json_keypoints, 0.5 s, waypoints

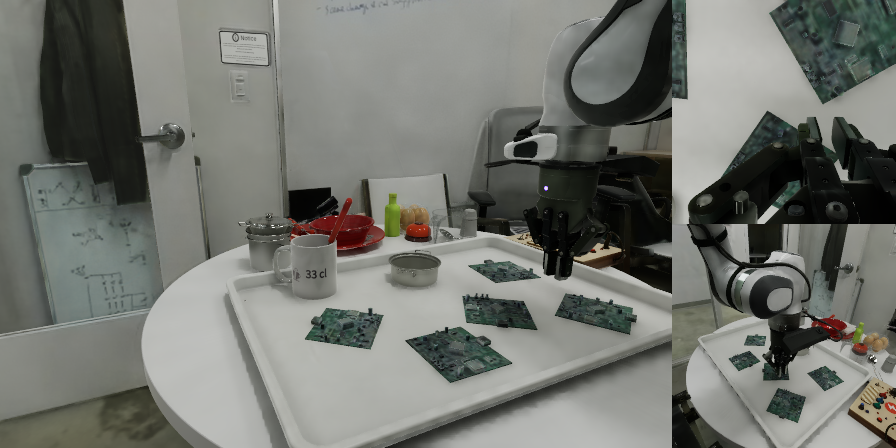R 458 -75 80, 0 -1 -100, -99 17 0, 13. Camera 129 497 305, 84 -47 -25, -49 -87 -2
{"arm": {"points": [459.0, -74.0, 200.1, 474.7, -77.6, 80.0, 442.2, -72.0, 80.1]}}

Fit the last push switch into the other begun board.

{"done": true}
